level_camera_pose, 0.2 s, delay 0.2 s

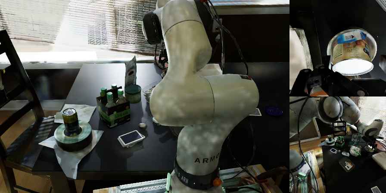R 144 658 1331, 2 98 20, -100 0 10, 88. Camera 772, -1 53 85, 100 1 0
R536665583502598520400500510088

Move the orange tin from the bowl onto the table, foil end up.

R536672589503598522401500512088
